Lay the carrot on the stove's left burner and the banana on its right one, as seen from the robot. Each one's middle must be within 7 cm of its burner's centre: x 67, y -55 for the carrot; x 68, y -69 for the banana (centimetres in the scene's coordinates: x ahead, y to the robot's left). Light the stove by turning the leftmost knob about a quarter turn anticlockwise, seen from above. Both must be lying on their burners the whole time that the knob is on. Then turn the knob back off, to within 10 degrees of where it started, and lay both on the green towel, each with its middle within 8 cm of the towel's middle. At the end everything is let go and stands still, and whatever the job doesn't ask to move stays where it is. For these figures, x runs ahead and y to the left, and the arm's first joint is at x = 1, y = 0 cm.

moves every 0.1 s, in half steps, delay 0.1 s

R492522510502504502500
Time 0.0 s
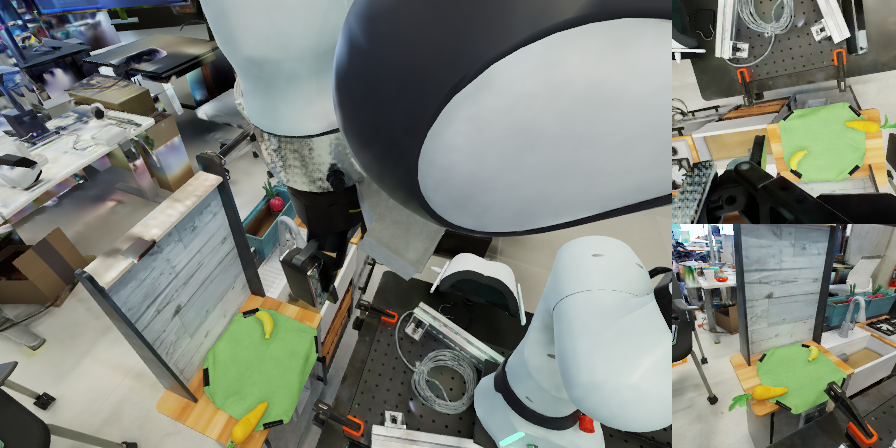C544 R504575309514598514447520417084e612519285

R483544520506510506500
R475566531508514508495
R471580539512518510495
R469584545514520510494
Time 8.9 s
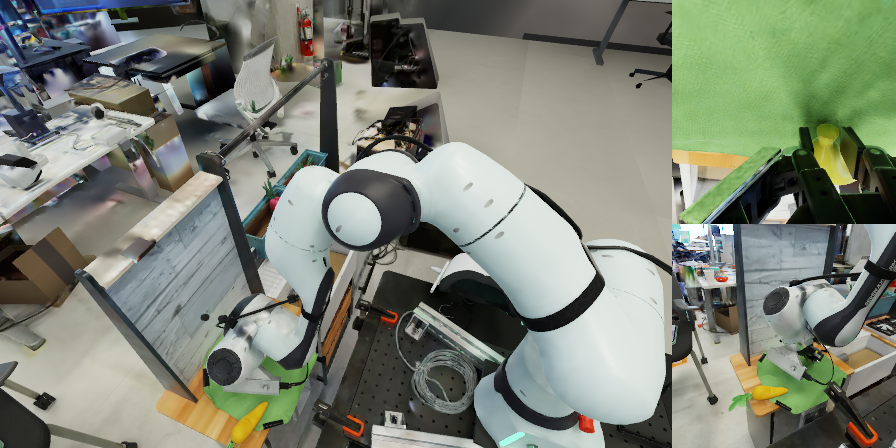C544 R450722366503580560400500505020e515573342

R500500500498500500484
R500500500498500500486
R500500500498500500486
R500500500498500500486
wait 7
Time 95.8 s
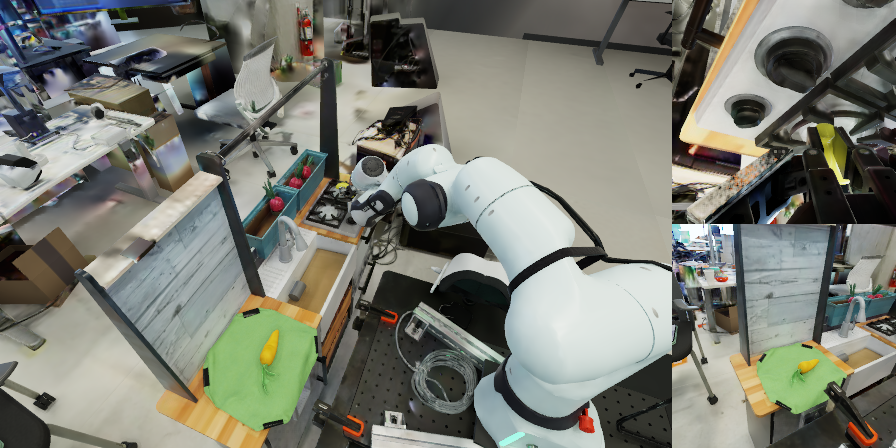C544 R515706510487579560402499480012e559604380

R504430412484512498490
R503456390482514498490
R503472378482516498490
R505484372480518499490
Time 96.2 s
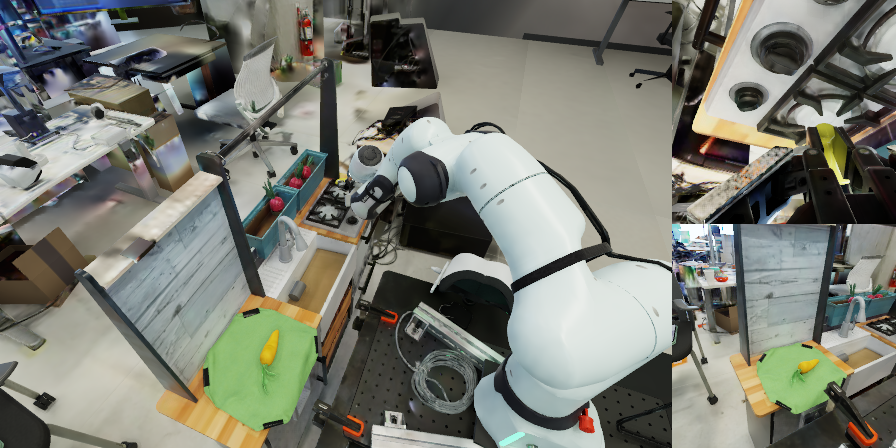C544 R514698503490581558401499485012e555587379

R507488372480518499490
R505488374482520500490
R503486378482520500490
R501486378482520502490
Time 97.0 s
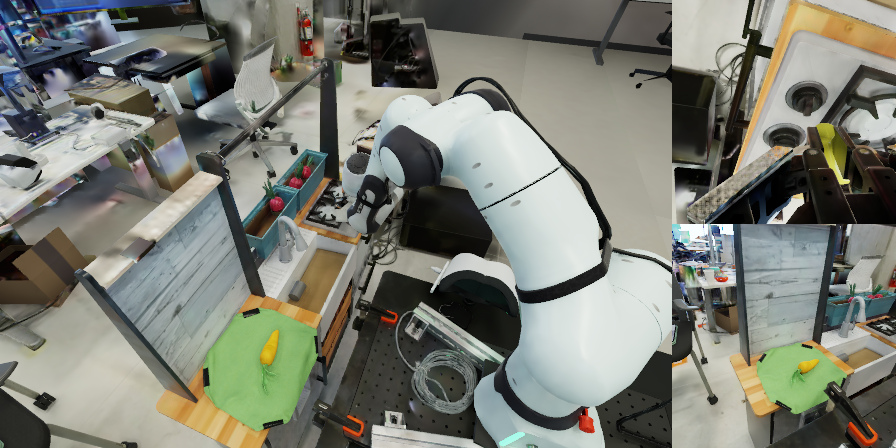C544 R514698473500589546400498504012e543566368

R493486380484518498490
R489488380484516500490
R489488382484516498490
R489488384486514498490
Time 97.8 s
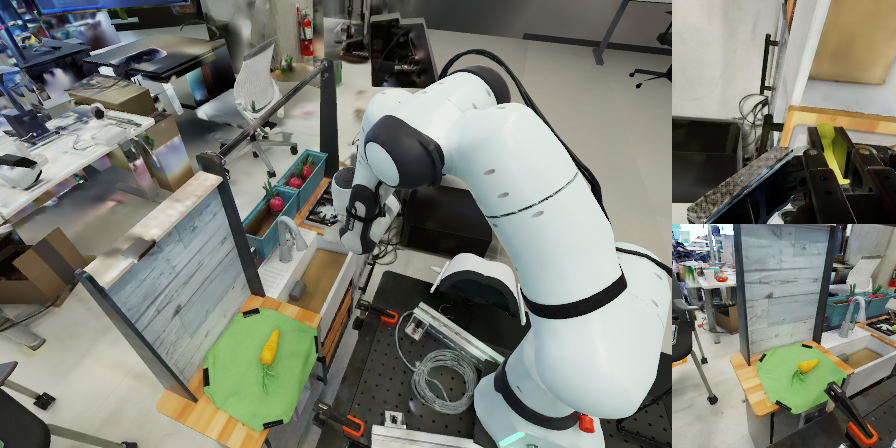C544 R510699444505593536402498518012e535554355

R477488389490510498490
R475488389490508498490
R473488391490506498490
R469486393492506498490
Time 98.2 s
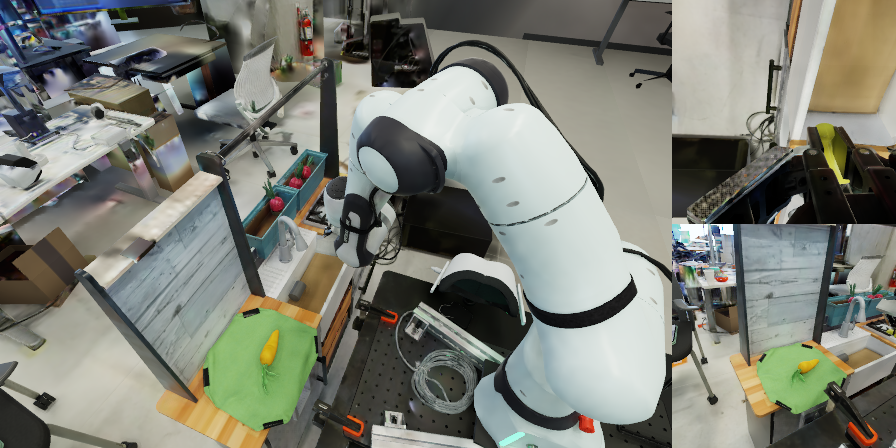C544 R506699430506594533402498522012e531550348

R469486395494504498490e478468431
R465486397494504498490
R463488397
R459488397
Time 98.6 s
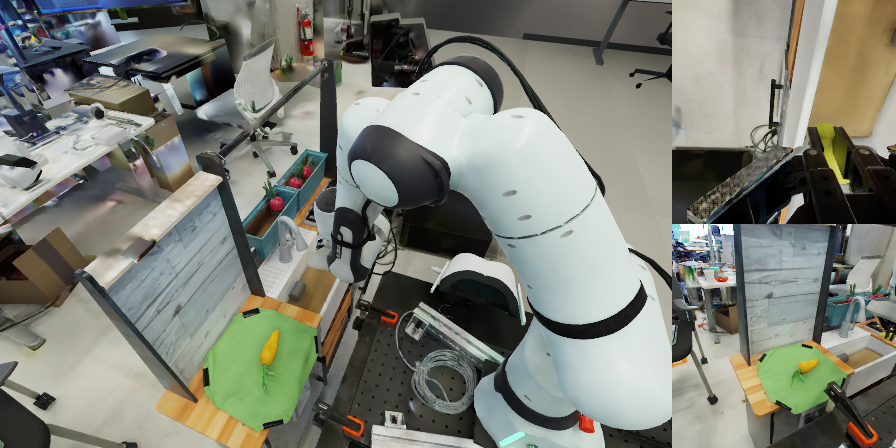C544 R501699416507595532403499524012e527548339

R459488401498500498490
R458488403
R454490405
R450490407500500498490
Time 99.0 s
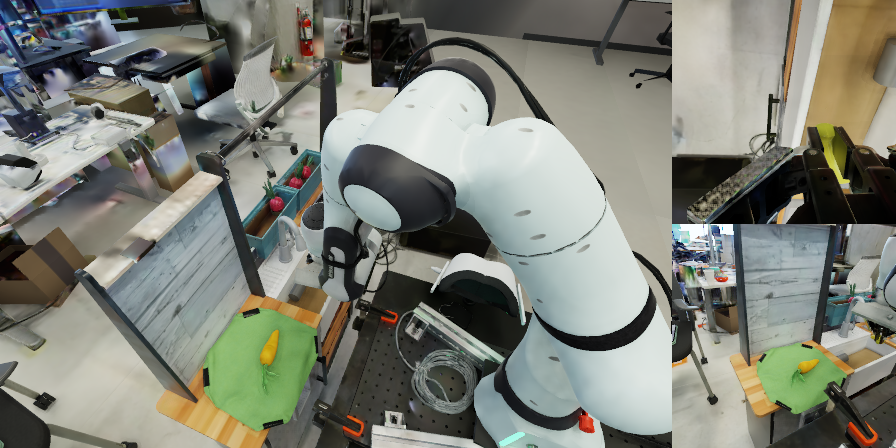C544 R495698403507594532403499524012e523546329

R450490409502500496490e482492418
R448492411
R446494411502500496490
R444498415504498496490
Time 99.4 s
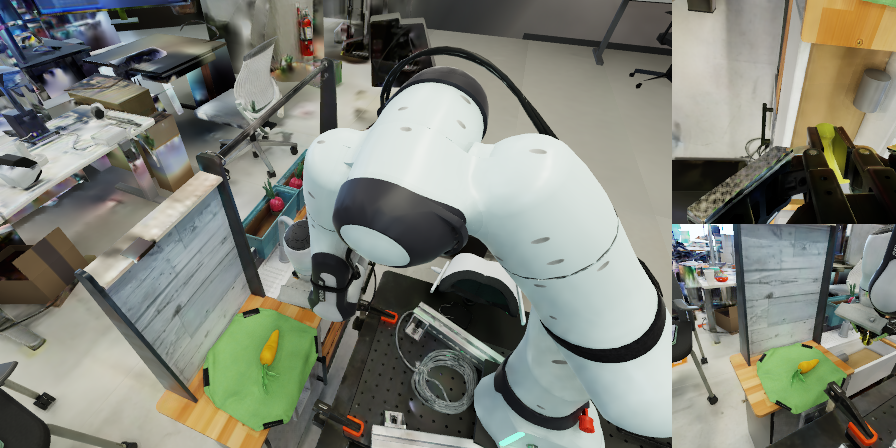C544 R487698391506594534403498523012e520546318

R444500421506498494490
R442502425506498494490
R436506428508498494490
R430508434510498494490e480532416
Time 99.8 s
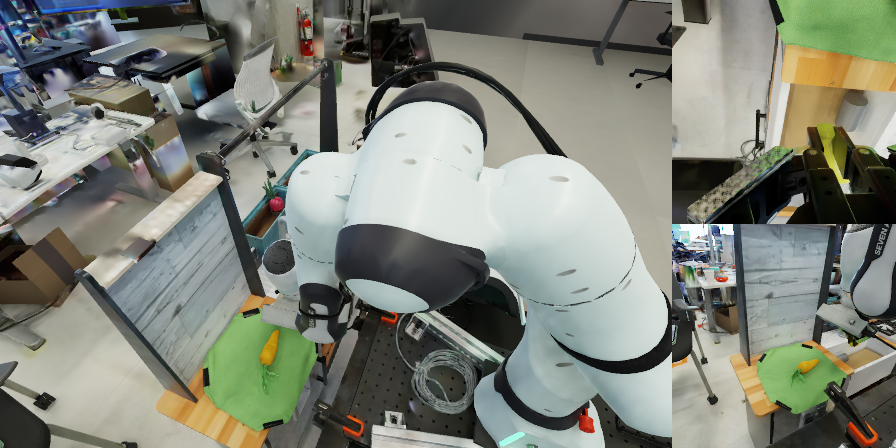C544 R478697379506593537403498522012e518546307

R424510438510498494490
R422512440512498494490
R420512440512498494490
R418514442514498492490
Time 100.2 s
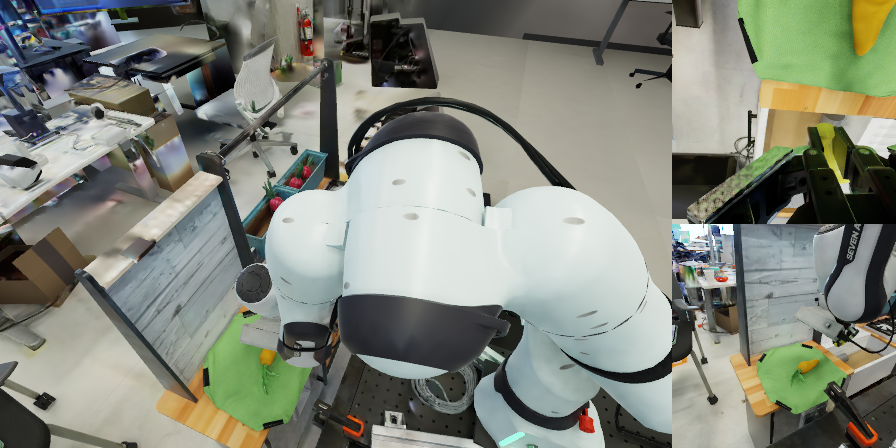C544 R468696369507591541402498521012e516549296

R418514442514498492490
R416514442514498492490
R416514442514498494490
R417520444514498494490
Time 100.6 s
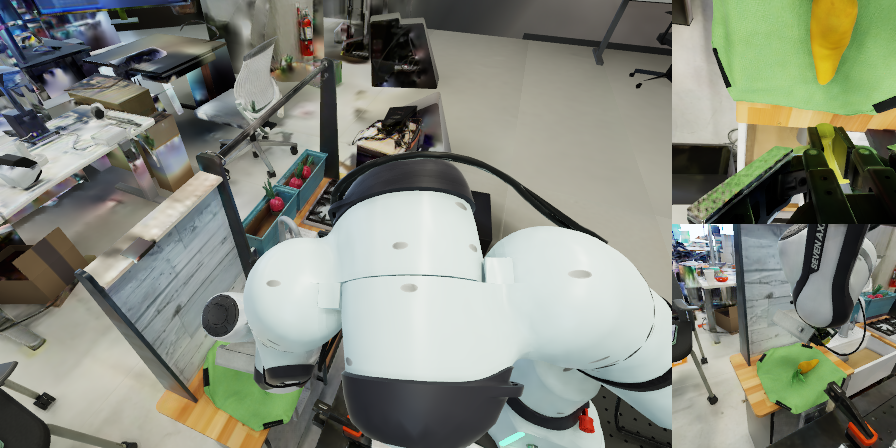C544 R457697360508588547402498520012e515554286

R417524444512496494490
R423540446512496492490
R427554448512498492490
R439576456510498492490
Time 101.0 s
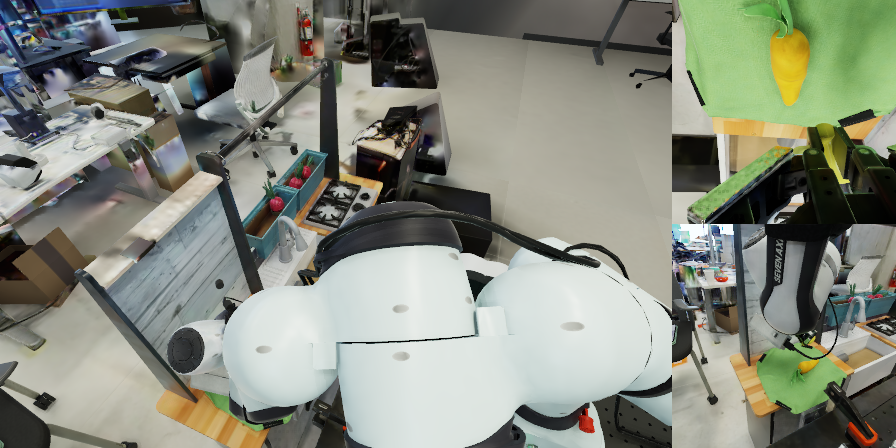C544 R446698353508584553402498518012e513561280

R451590461506500494490
R467582471504500494490
R479578481
R488570484
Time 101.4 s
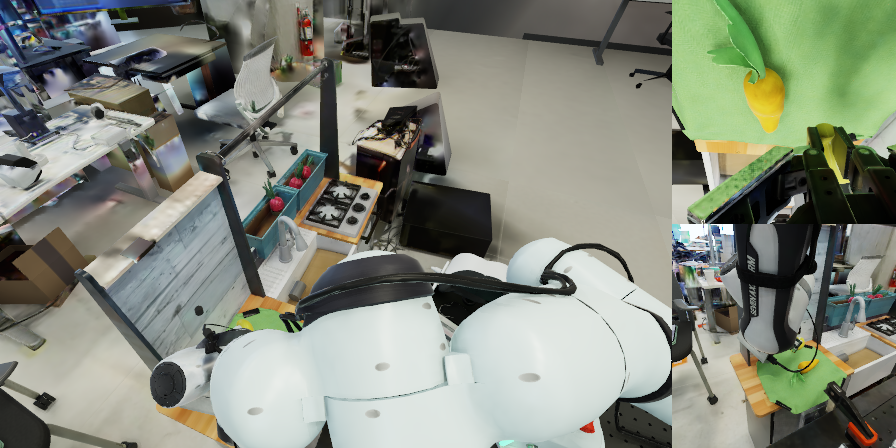C544 R440706349508581558401498517012e511572276

R490564484496502494490
R492560482494502494490
R494552482494502496490
R496546482494502496490
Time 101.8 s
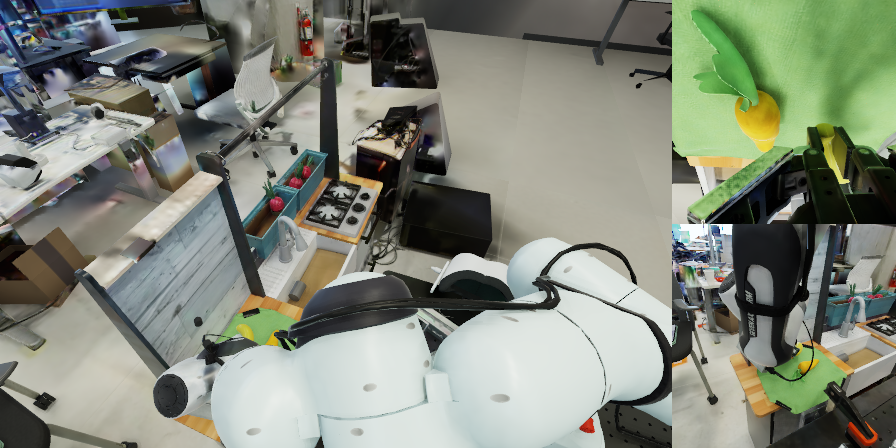C544 R439713349508580559401498517012e509578276

R497542480494502496490
R497540480494502496490
R497538480492502496490
R497538480492502496490
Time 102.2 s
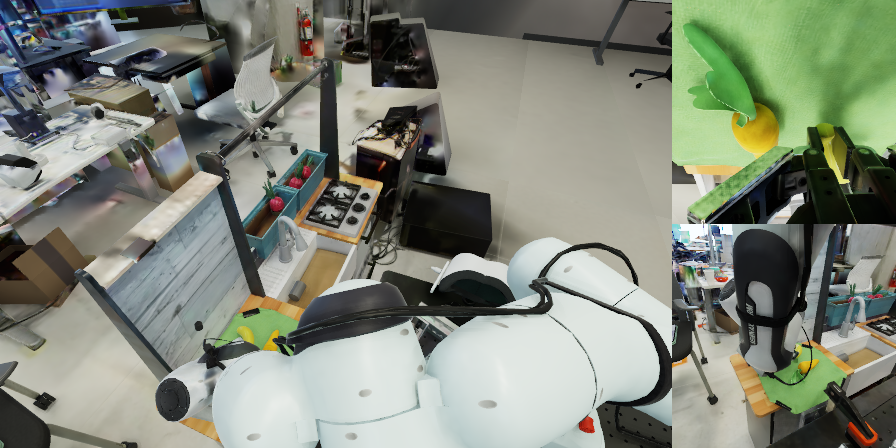C544 R439716349508580559401498517012e508581276

R498536482492502496490
R498534482492502496490
R499532480492502496490
R499530480492502496490
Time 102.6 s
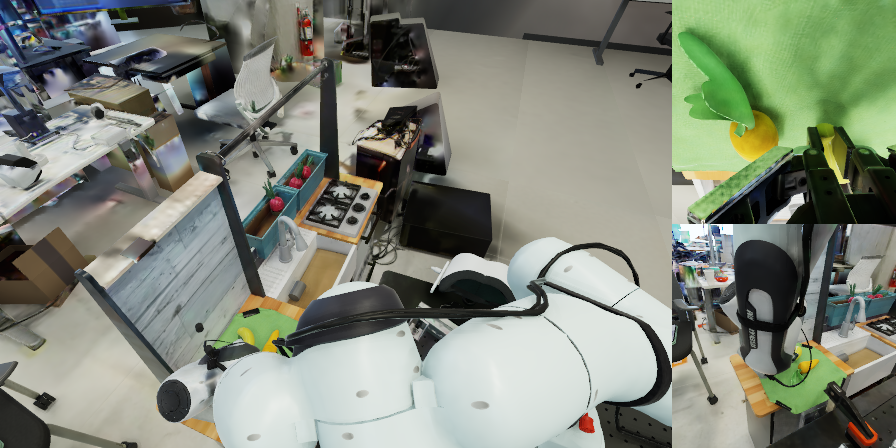C544 R439718349508580559401498517012e508583276

R499526480492502496490
R499524480492502496490
R499524480492502496490
R499524480492502496490
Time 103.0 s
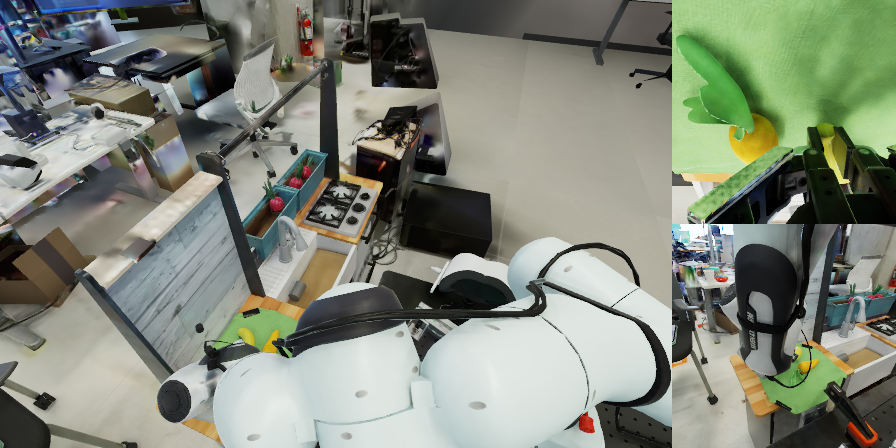C544 R439719349508580559401498517012e508583277

R500520482494502496490
R500512490
R500506496
R502504496
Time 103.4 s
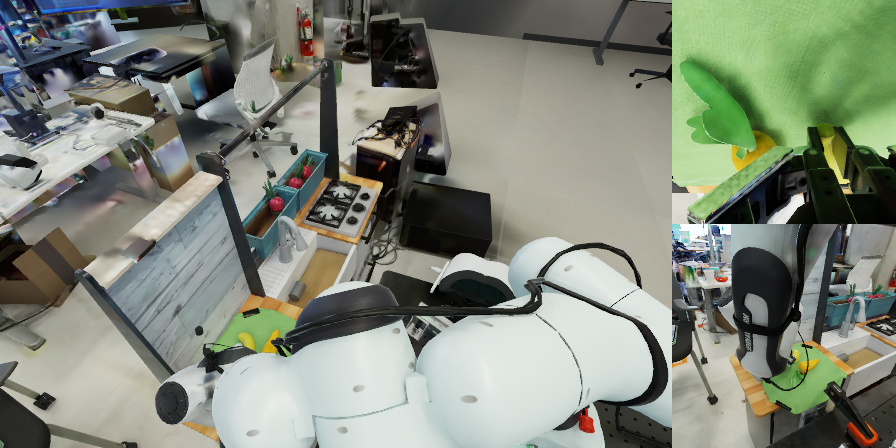C544 R438721347510582557402499519012e507584278

R502504498
R502502498
R502502498
hold
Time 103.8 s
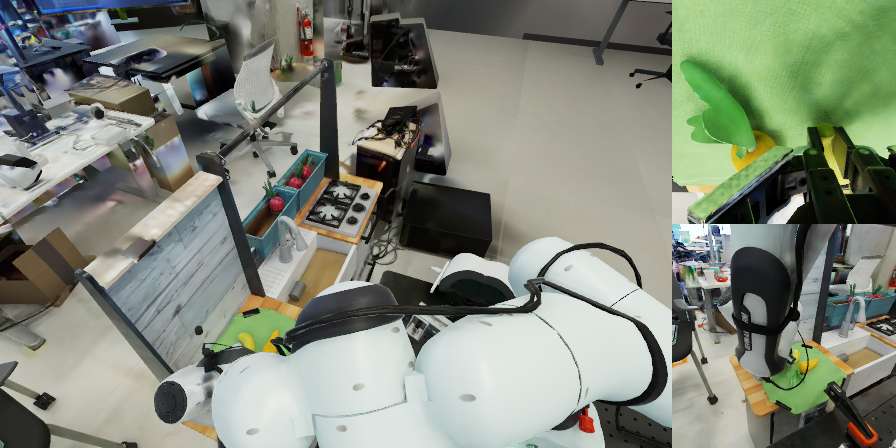C544 R438721347510582557402500518012e507584278

hold
hold
R502502498500500500520
R500502498500500500520
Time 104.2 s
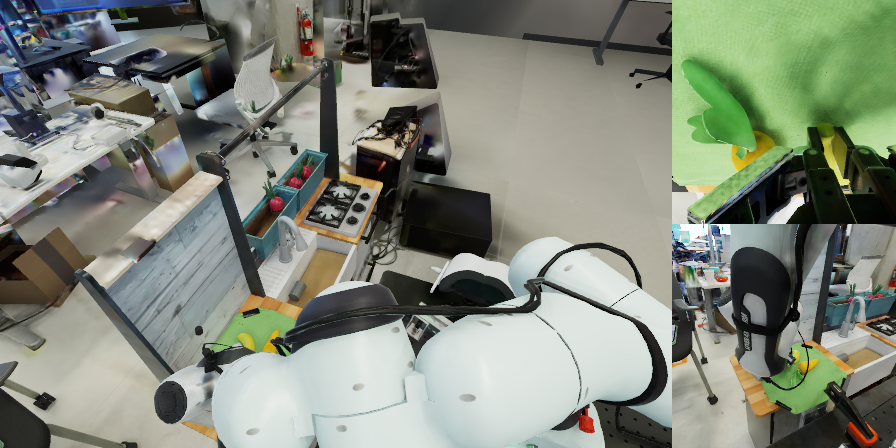C544 R438721347510582557402500518012e507585278

R500500498500500500519
R498496504500500500511
R496492508
R496492508
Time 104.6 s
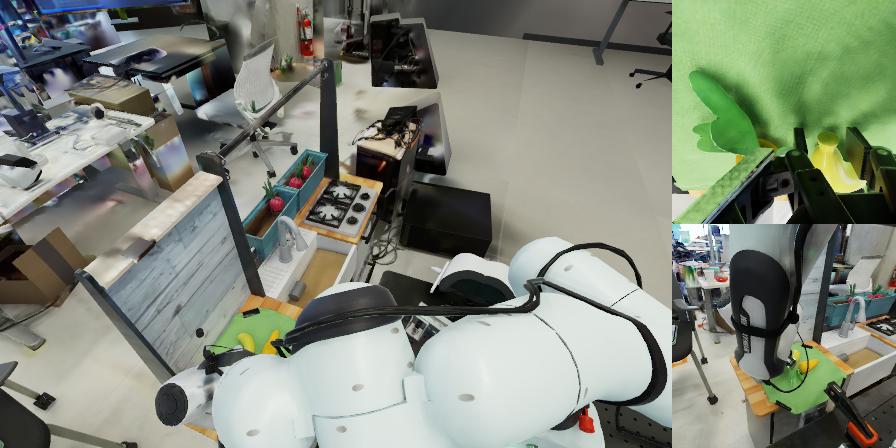C544 R439722346511582556402501518031e507585278

R498492506
R498492504
R500494502
R500494500
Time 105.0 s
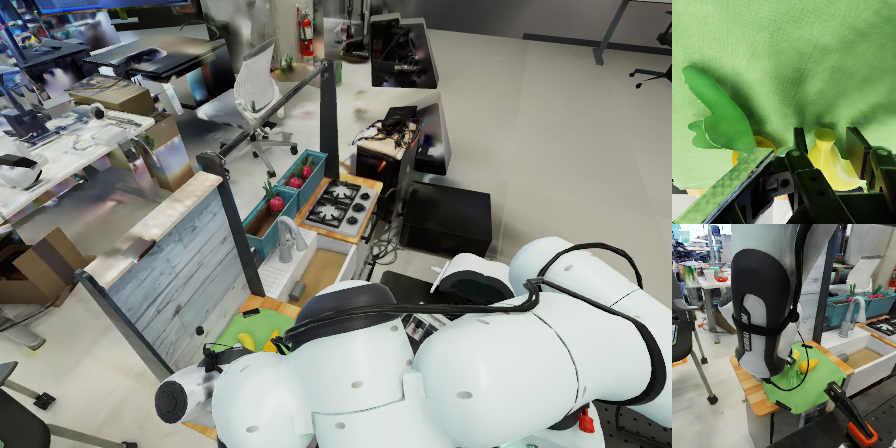C544 R439722347511582556402500518031e507585279

R500494500
R502496500
R502490498
R502486498
R502476498
R504466498
R508446496
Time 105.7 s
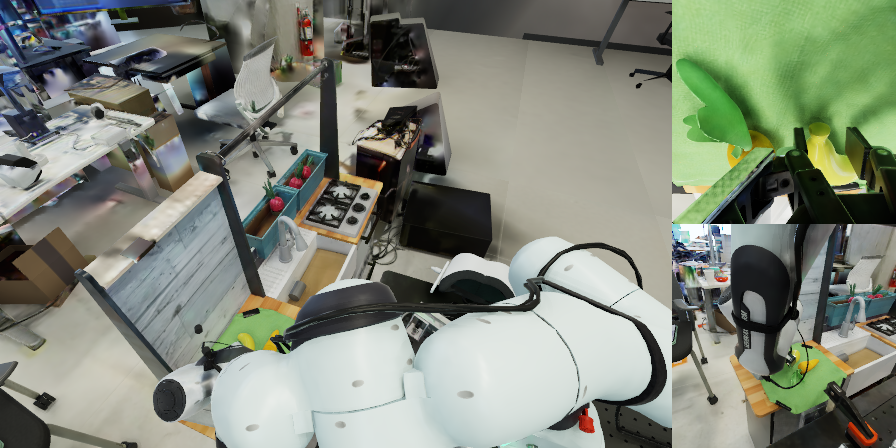C544 R437720347510582556402500518031e507584278

R516428494
R524416489496500498509
R532408483494500498509
R541408479488500498519
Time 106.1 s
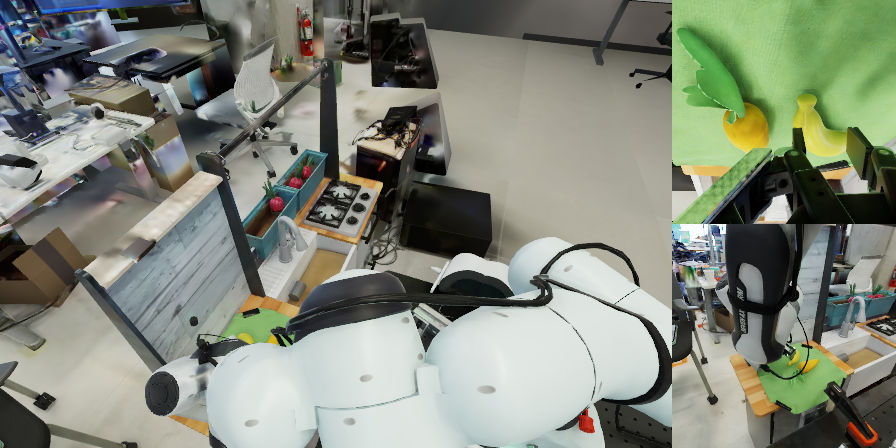C544 R436712347509582556401499517037e509578278

R549410473486500500512
R555414469482500500526
R559416464478500503516
R559420462476500505531
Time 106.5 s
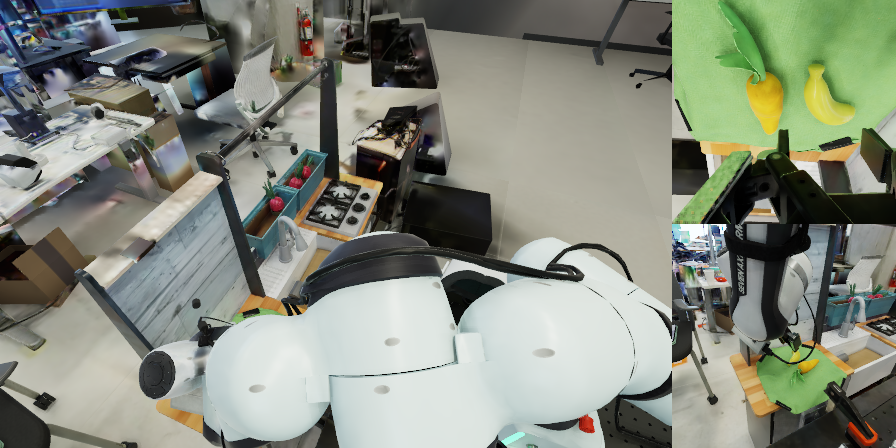C544 R440700345509586551402500518057e512565278

R559422460474500505522
R547444465480500505513
R535468469486500502500
R523488477490498502500
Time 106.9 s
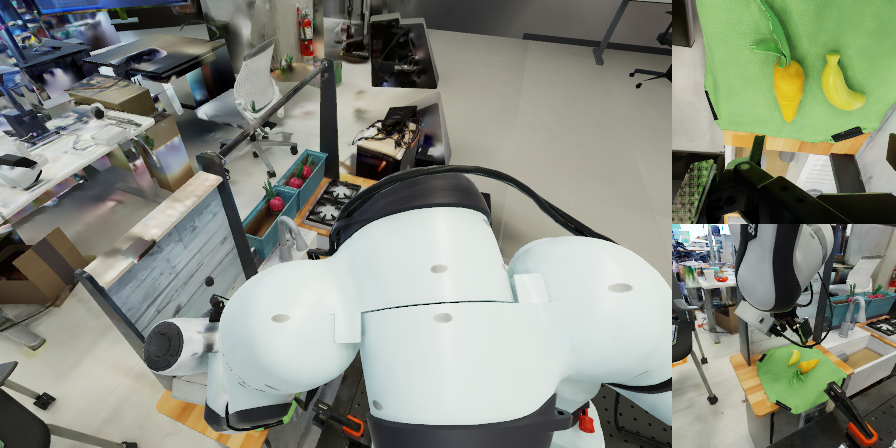C544 R445690342508590543402501518084e518552281

R516500484494498502500
R510504488
R506504490
R504502492
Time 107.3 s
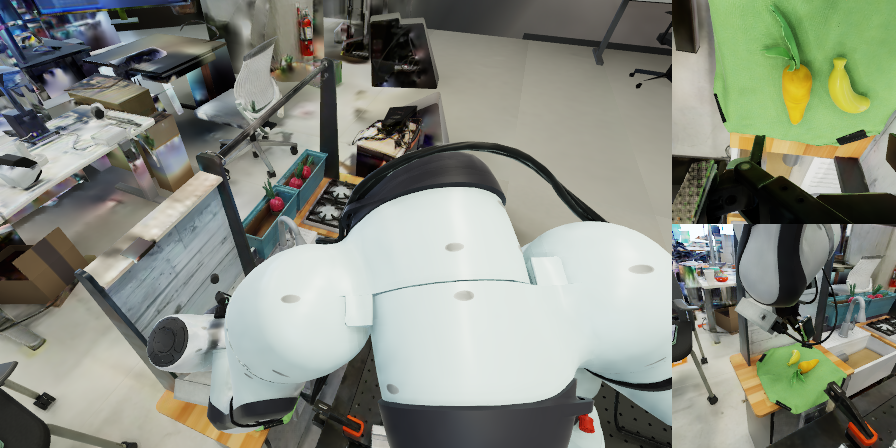C544 R447689340508591541402501517084e519549282

R502498496
hold
hold
hold
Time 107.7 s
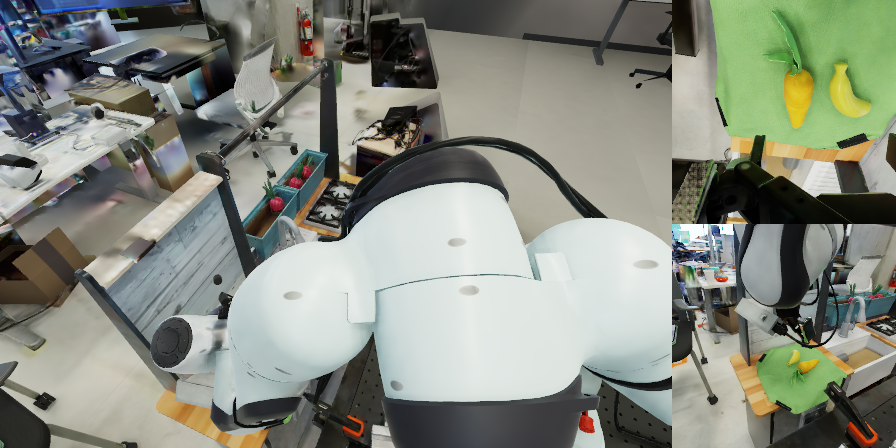C544 R448689339507591540401500517084e520548282

hold
hold
hold
hold
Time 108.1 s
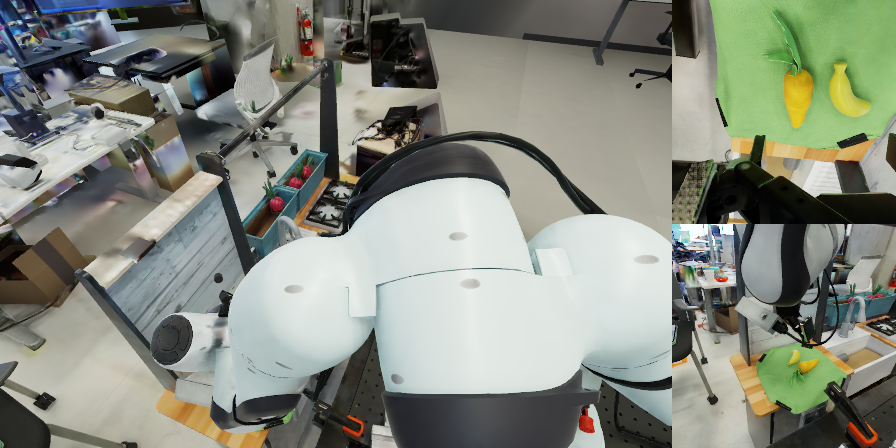C544 R448689339507592540402500518084e520547283

hold
hold
hold
hold
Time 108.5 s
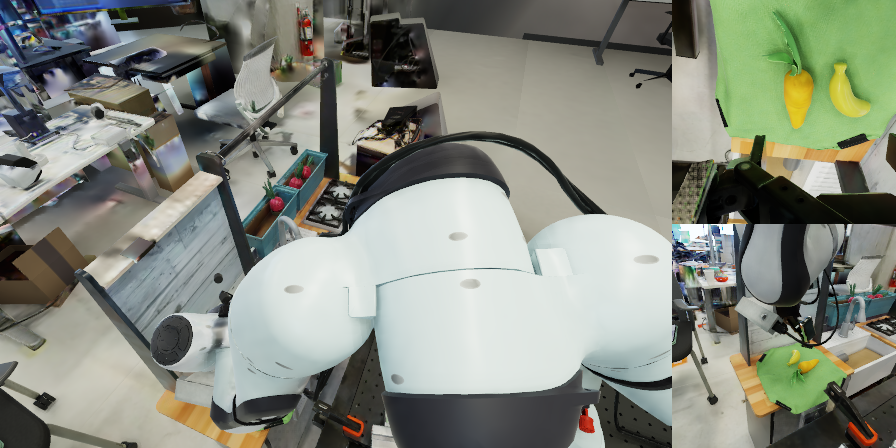C544 R448689339507592540402500518084e520547283

hold
hold
hold
hold
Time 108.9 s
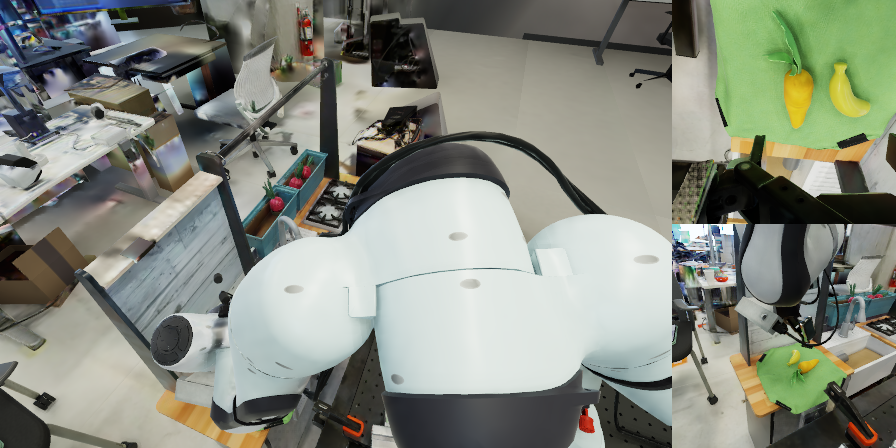C544 R448689339507591540401500517084e520547283

hold
hold
hold
hold
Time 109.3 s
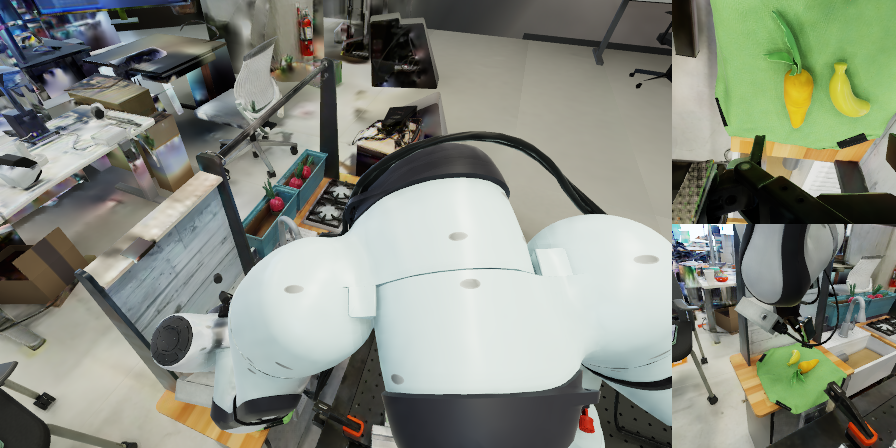C544 R448689339507591540401500517084e520547283

done
